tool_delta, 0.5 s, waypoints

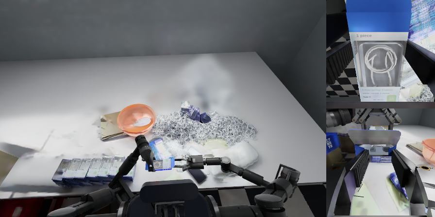R 65 1072 477, -98 17 4, 3 -1 100, 37. L -69 1100 472, 17 98 -1, 2 1 100, 69. Camera 1280, -1 74 67, 100 1 0

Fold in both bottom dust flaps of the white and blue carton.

R499500505500500500499 L496503496500500499494
